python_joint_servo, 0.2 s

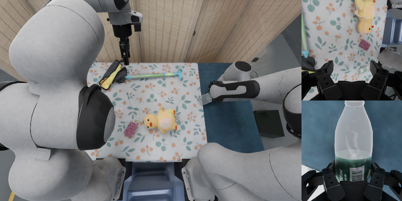R joints -58 20 35 -142 -28 156 24, 447 -393 37, 0 1 -100, -92 -39 0, 59. L joints -45 14 39 -93 -13 79 36, 497 130 348, -42 -3 -91, -90 -6 42, 72. Camera 64 8 873, 39 1 -92, 1 -100 -1
right.servo_j([-1.006, 0.348, 0.619, -2.476, -0.489, 2.721, 0.426])
right.gripper.move(0.059)
left.servo_j([-0.783, 0.238, 0.675, -1.629, -0.222, 1.385, 0.636])
left.gripper.move(0.072)

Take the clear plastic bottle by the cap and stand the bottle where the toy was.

right.servo_j([-1.082, 0.219, 0.727, -2.526, -0.360, 2.699, 0.312])
right.gripper.move(0.019)
left.servo_j([-0.781, 0.243, 0.674, -1.626, -0.224, 1.386, 0.637])
